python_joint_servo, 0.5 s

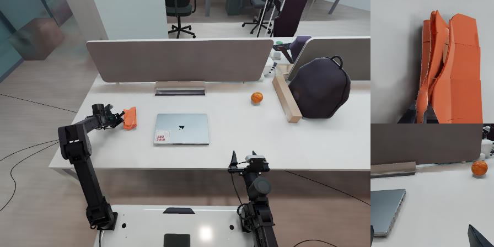R joints 3 1 1 -1 0 5, 246 -294 175, 100 4 -4, 4 -99 -9, 88. L joints 14 126 89 -14 26 -20, 548 369 41, 63 -27 -72, 25 -81 52, 9. Camera -120 -54 863, 62 3 -79, 1 -100 -2
right.servo_j([0.045, 0.023, 0.021, -0.012, -0.001, 0.090])
right.gripper.move(0.088)
left.servo_j([0.252, 2.195, 1.553, -0.244, 0.447, -0.353])
left.gripper.move(0.009)

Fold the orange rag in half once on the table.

left.servo_j([0.201, 2.205, 1.571, -0.279, 0.287, -0.296])
left.gripper.move(0.035)
